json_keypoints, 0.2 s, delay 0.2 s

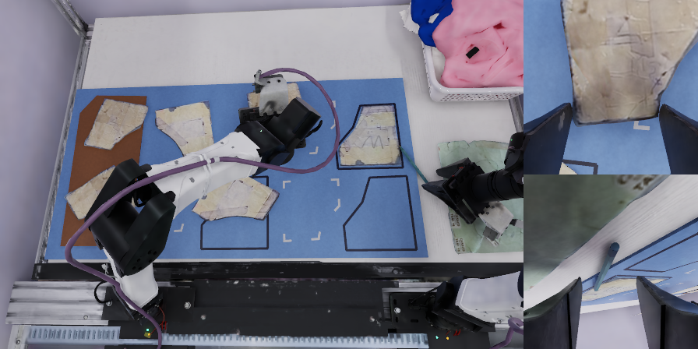R 274 -325 31, 14 35 -93, -68 71 17, 48. L 376 44 68, 70 13 -70, 16 -99 -2, 78. Camera 4 6 849, 33 7 -94, 3 -100 -7
{"right": {"points": [257.2, -367.0, 142.4, 297.3, -349.4, 25.6, 250.7, -300.8, 36.9]}, "left": {"points": [292.2, 28.4, 152.4, 383.6, -4.5, 66.7, 368.5, 91.9, 69.0]}}

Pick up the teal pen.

{"right": {"points": [256.9, -366.8, 142.4, 297.0, -349.5, 25.4, 249.9, -300.3, 37.0]}, "left": {"points": [295.5, 3.9, 133.3, 380.0, -38.5, 46.4, 377.4, 52.6, 47.2]}}
